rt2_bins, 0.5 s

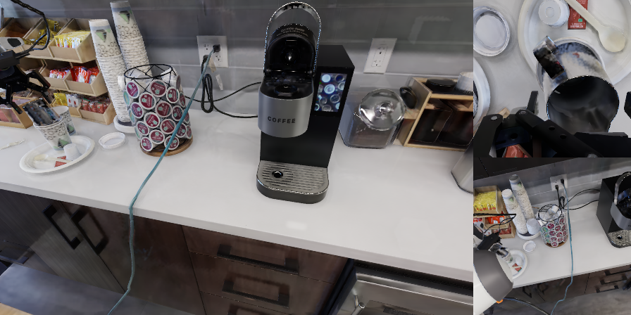R 560 238 167, 10 -15 -98, -66 73 -18, 89. Camera 56 -606 483, 76 23 -60, 27 -96 -3

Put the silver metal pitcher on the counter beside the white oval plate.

0 128 128 128 128 128 128 0
